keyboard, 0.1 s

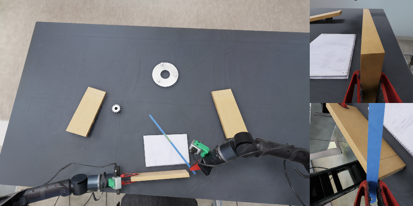R 143 737 -90, -65 65 -39, 47 75 47, 12. L -95 819 -136, 98 16 7, 7 1 -100, 16. Camera 872, -1 97 24, 100 1 0

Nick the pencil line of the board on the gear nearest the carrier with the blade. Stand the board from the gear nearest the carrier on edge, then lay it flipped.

R> d2 f4 w3 i2 q2 l1 x12 L> x16
